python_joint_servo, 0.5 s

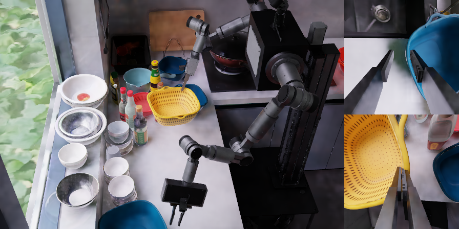R joints 153 -91 -123 -98 42 117 68, 475 -66 281, 35 31 -88, -12 -92 -37, 2. L joints -115 -88 78 -96 20 101 -71, 558 614 160, 26 33 -91, 96 -3 27, 26. Torso joints 621. Base. Camera 628 1560 1569, -5 -74 -67, -100 6 0
right.servo_j([2.666, -1.581, -2.154, -1.716, 0.736, 2.041, 1.194])
right.gripper.move(0.002)
left.servo_j([-2.009, -1.541, 1.357, -1.680, 0.343, 1.755, -1.247])
left.gripper.move(0.026)
torso.move(0.621)
base.move(0.000, 0.000, 0.000)

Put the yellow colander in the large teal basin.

right.gripper.move(0.000)
left.servo_j([-1.837, -1.370, 1.642, -1.510, 0.276, 1.446, -1.525])
left.gripper.move(0.027)
